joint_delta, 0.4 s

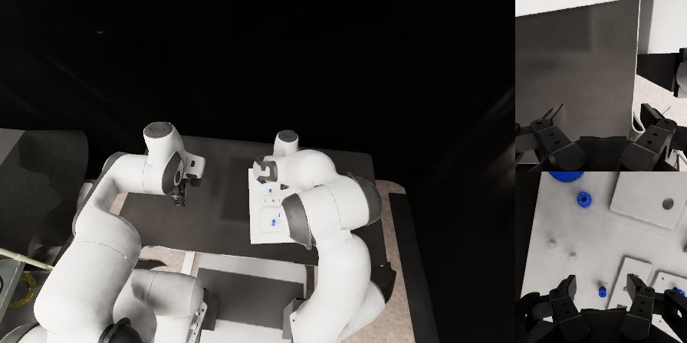R joints 31 22 -14 -125 9 146 31, 538 -82 90, 1 0 -100, -90 -43 -1, 60. L joints 0 -40 0 -153 0 112 45, 327 250 316, -2 -1 -100, -100 0 2, 85. Camera -81 -23 1156, 53 4 -85, 10 -100 2

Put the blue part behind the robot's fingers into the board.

R459566468597540455631501
